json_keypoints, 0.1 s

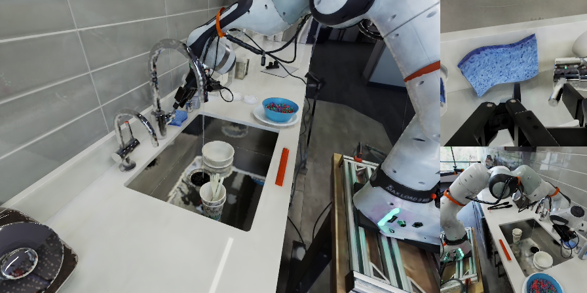R 777 -169 258, 45 31 -84, -7 95 32, 51. Camera 302 552 685, 28 -75 -60, -92 -39 6
{"arm": {"points": [723.6, -206.2, 358.6, 779.4, -202.4, 246.7, 774.7, -135.3, 269.1]}}

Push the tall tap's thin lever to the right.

{"arm": {"points": [723.3, -212.5, 356.9, 779.3, -208.7, 245.2, 774.7, -142.5, 267.0]}}
